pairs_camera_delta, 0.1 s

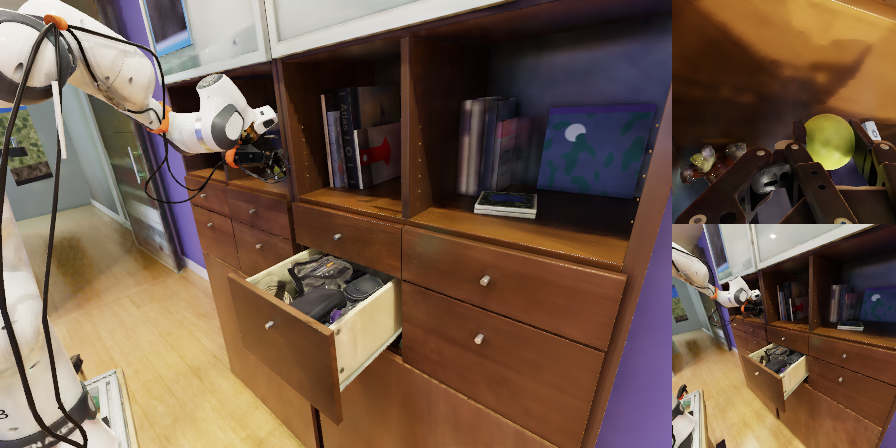R -178 -167 1037, 34 49 80, -90 -8 43, 36. Camera 238, -8 -93 -35

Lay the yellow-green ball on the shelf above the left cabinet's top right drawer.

position x=+4 y=+6 z=+14 rotation rx=+0.0 ry=-0.3 rz=+0.0 grip=-36
